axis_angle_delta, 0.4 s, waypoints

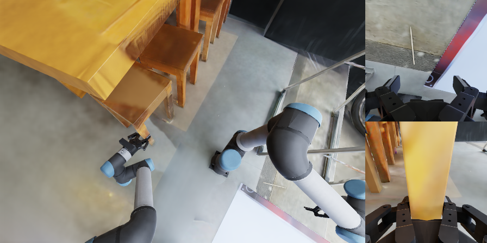R -523 207 191, 10 93 -35, 100 -10 1, 40. L 432 315 193, -40 -11 -91, 26 -97 0, 85. Camera -187 79 1071, -18 34 -92, 88 47 0

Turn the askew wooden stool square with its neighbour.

right position: 2.0 1.3 0.8; rotation: 0.08 0.09 0.99 7.0; gripper: 0.0
left position: 0.1 0.0 0.1; rotation: -0.22 0.42 0.88 0.4
